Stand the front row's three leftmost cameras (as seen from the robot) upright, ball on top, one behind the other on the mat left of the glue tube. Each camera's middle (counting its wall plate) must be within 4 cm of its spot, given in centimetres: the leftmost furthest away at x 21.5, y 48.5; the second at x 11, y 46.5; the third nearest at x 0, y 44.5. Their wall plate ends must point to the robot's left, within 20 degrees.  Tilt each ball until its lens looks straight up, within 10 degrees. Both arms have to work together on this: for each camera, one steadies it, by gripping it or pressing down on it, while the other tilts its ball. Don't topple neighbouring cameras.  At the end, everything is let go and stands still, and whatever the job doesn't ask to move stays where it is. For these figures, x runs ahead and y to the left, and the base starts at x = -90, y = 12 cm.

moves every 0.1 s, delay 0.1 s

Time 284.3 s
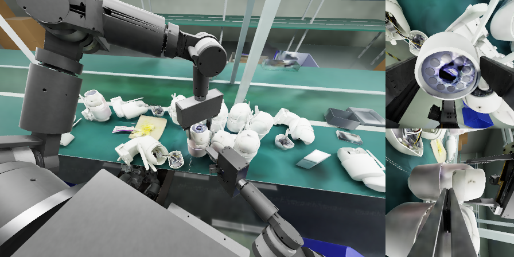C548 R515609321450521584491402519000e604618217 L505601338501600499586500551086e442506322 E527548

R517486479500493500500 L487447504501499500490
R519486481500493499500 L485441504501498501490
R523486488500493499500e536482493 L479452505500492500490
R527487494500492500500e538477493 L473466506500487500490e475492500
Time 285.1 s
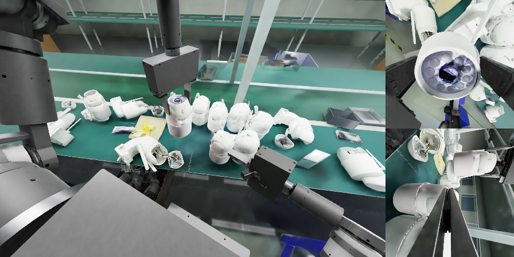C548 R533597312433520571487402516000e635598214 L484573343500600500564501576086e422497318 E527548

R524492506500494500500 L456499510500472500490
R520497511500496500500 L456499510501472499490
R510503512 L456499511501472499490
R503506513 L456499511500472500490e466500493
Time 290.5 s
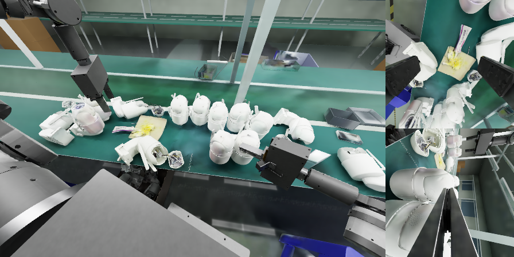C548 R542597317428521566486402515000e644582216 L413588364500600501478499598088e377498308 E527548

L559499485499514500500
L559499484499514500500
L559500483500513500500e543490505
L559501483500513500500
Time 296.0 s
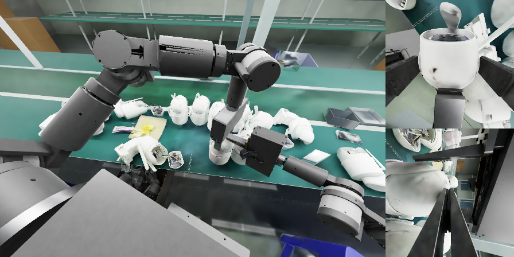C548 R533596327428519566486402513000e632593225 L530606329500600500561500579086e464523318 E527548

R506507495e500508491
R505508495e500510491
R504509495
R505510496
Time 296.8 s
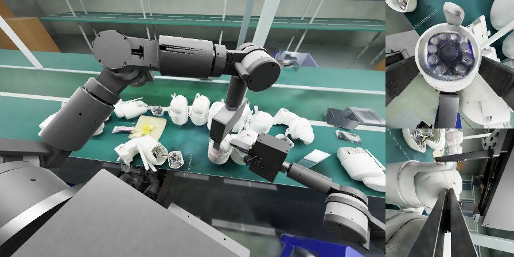C548 R536601324428519567486402513000e634595220 L529606330499600500561500579086e464523318 E527548

R501510499e497509495
R500509499
R501508498
R501508498
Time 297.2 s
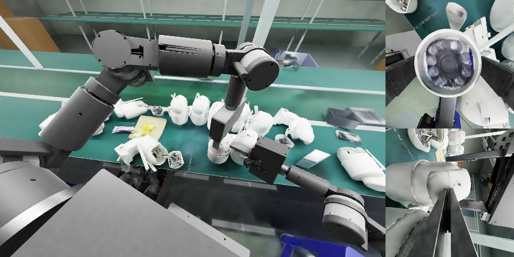C548 R537605324428520567485402514000e633597219 L528606330499600500561500579086e464523318 E527548

R501508499
R500507499
R500508499
R501508499
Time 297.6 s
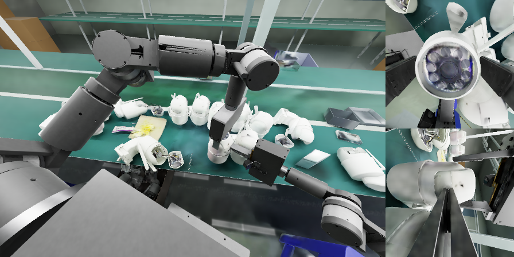C548 R538607324428520567486402514000e633598218 L528606330499600500561500579086e464523318 E527548

R501508499
R500507499
R500504499
R500503499
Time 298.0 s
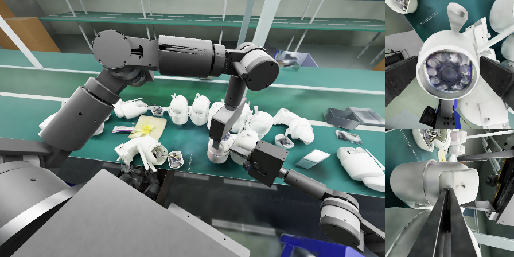C548 R538608323428519567486402513000e634598217 L528606330499600500561500579086e464523318 E527548

R504503496
R507503493
R508501493e505502490
R508499493e504502490
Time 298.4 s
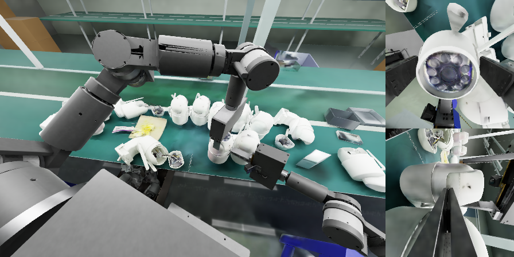C548 R539611321428521566485402515000e635597216 L529606330500600500561500579086e464523318 E527548

R505499496
R502500499
hold
hold
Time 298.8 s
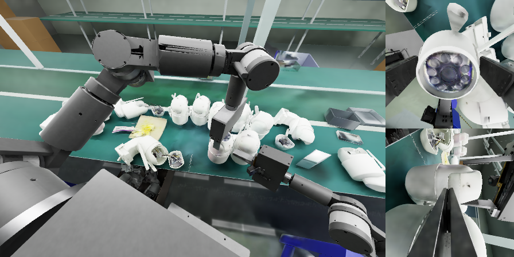C548 R541611320428521566485402515000e636597213 L529606330500600500561500579086e463523318 E527548

R504498497 L498493500
R507495494 L495486501
R514491488 L489471503
R519487483 L484458505
R522487483500501500540e514493477 L479446506500499500490
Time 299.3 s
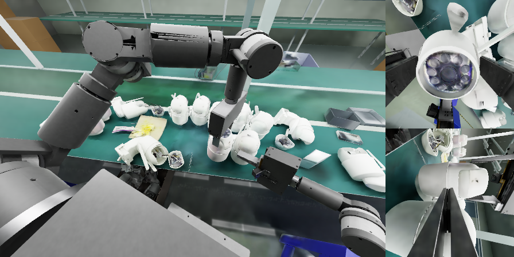C548 R544608316428521566485402515000e639595210 L527597329500600499561500579086e460519318 E527548

R522488483500501500540e512495476 L475440506499498500490
R523490483500500500540 L470452509500493499490
R525490483500500500540 L466465511500489499490
R519493488499500501533e505500480 L458480515500482500490
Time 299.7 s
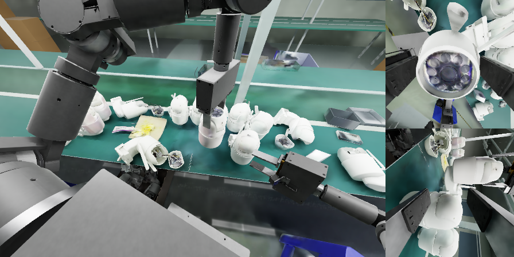C548 R554603308428521566484402514064e645591201 L515576333501600499555501583086e450509318 E527548

R513496492499500501513e500506485 L453492517500477500490
R506499496 L450498518500476500490
R502500499 L451498518500475500490
L450498518501475500490e456479490
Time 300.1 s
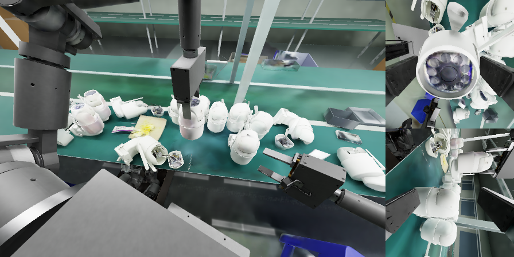C548 R558600305428521566485402515086e646591195 L496573339501600498525501597086e431502322 E527548

L450499518501475500490e459478483
L450497516500474499490
L450498514500474499490
Re496507498 L450497511500474500490e483472458
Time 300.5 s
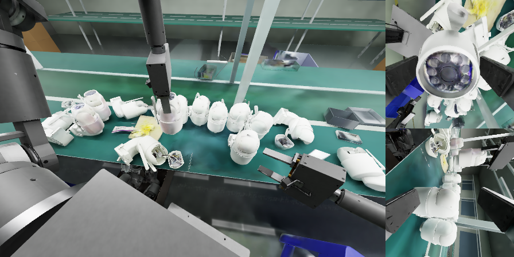C548 R558601305428521566485402515086e646591195 L474573347502600499487501599086e415494316 E527548

Re496508498 L450495508501474500490
L450495504501473500490
L450496502500473500490
L450496499500474500490
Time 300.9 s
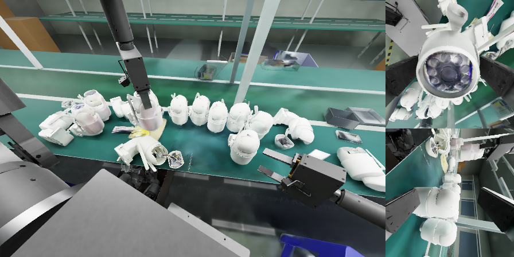C548 R558601305428521566485402514086e645592195 L453572350501600500450501586086e409485300 E527548

L450495496501474500490
L447494491501476500490
L443495487500479500490
Re496508499 L440496481500486500490
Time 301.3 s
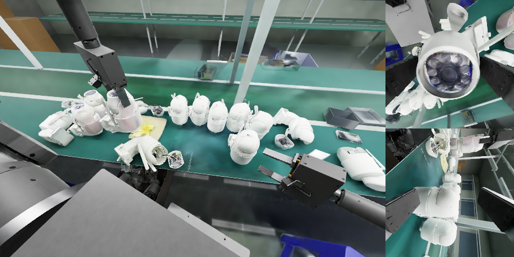C548 R558601305428521566485402514086e645593195 L431570347501600500422501563086e408481285 E527548

Re495508498 L438497475500492500490
L436502480501496500490e484500471
L435507486501497500490e488501480
L435514495
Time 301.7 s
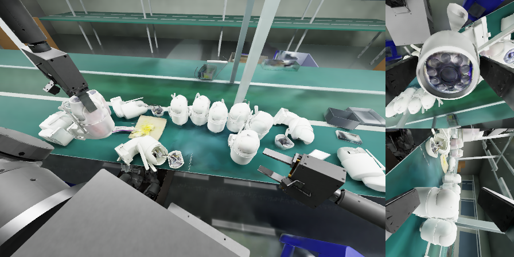C548 R558601305428521566485402514086e644594195 L404571339501600501415500553086e398480275 E527548

L436520503
L440527507
L444531508e476508521
Re496507499 L462538507499502500490e483507524
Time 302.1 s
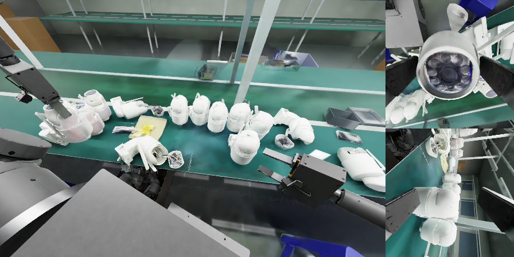C548 R558601305428521566485402514086e644595195 L378580341501600502415500552086e387483277 E527548

Re495508499 L476544505499503500490
L488544504500503499490
L494541503500503500490
L498529502
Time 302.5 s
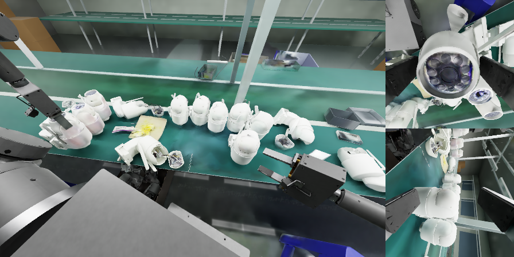C548 R558601305428521566485402514086e643596195 L368597344501600502416500555086e381486286 E527548

L499519500e503502514
L499513499e504501511
L500510499
L500505499
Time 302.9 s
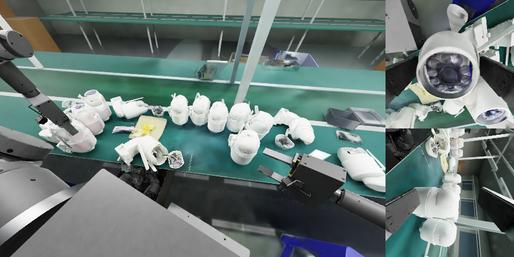C548 R558600305428521566485402514086e643596194 L368605344501600501417500556086e381487292 E527548

Re497505499
Re497505499 L500501500499500500514
hold
hold
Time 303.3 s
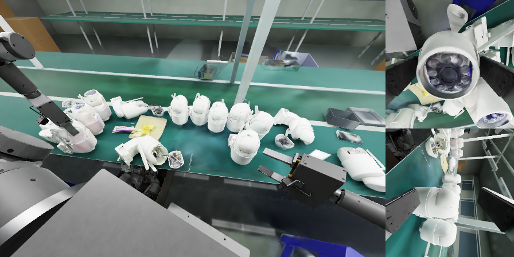C548 R558600305428521566485402514086e642597194 L368606345501600501417500556088e381487292 E527548

hold
hold
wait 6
L500494500
L500489499
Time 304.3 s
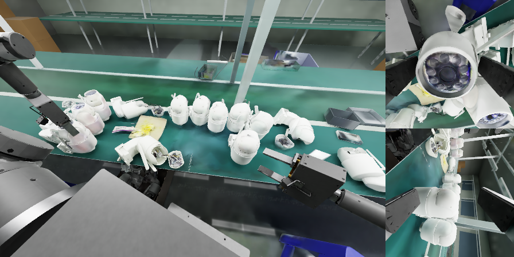C548 R558600305428521566485402514086e642597194 L368605344501600501417501556088e381487292 E527548

L500477500
L500467500
L501463501
L501463500
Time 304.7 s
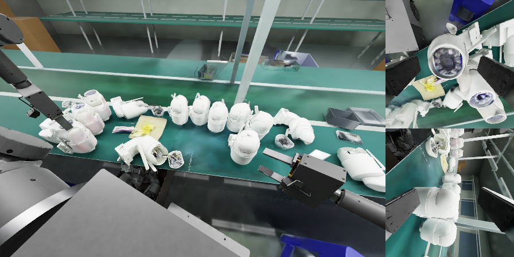C548 R558600305428521566485402514086e642598194 L368595344501600500417500556088e382486287 E527548

L500474500
L500484500
L501493500
hold
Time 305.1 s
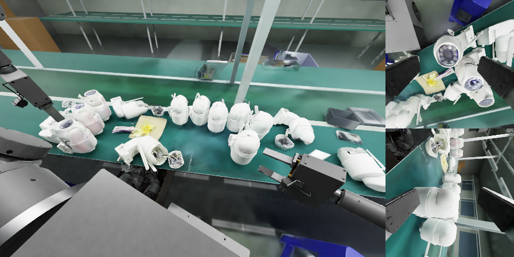C548 R558600305428521566485402514086e642598194 L368585344501600501417500556088e383485283 E527548

hold
hold
hold
hold
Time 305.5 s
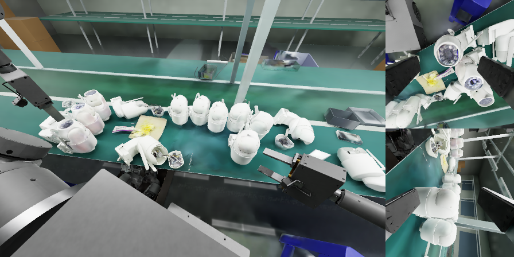C548 R558600305428521566485402514086e642598194 L368585344501600501417500556088e383485283 E527548

hold
hold
hold
hold
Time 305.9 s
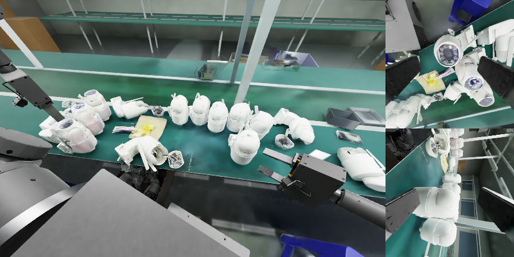C548 R558600305428521566485402514086e642598194 L368585344501600501417500556088e383485283 E527548

hold
hold
hold
hold
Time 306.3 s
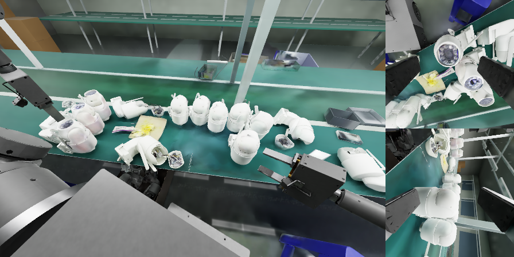C548 R558600305428521566485402514086e642598194 L368585344501600501417500556088e383485283 E527548

done
